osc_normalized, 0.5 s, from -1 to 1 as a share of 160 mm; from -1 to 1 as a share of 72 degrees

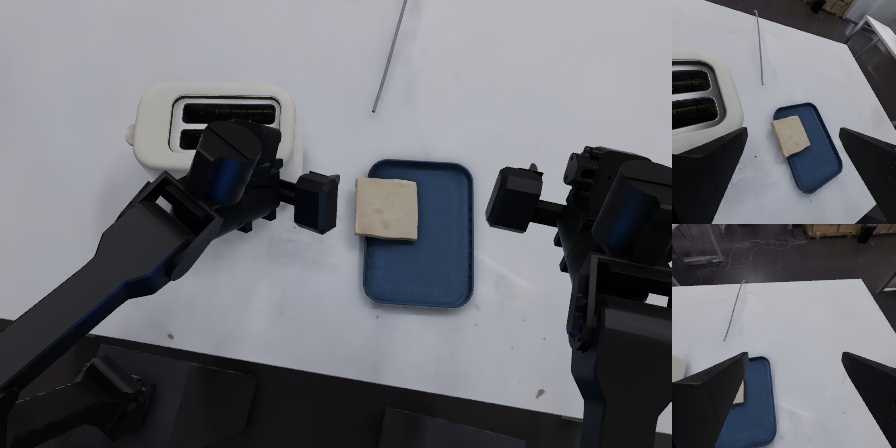R 349 -246 310, 77 0 -64, 0 -100 0, 86. L 329 57 216, 63 -44 -64, -21 -89 41, 86. Camera 78 -39 917, 27 6 -96, 21 -98 0

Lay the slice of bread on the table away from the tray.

[0.000, 0.000, 0.000, 0.000, 0.000, 0.000, -1.00, -0.243, -0.287, -0.181, -0.074, 0.073, -0.049, -1.00]
